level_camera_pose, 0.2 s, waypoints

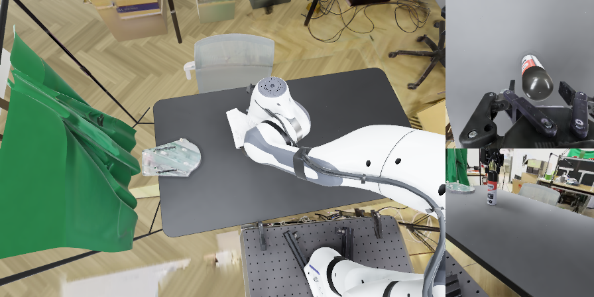R 125 753 277, 2 100 -3, -21 3 98, 77. Camera 928, 0 95 30, 100 0 0
R531688319502600497479503598077

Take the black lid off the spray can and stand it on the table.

R532693319500600500479500598075
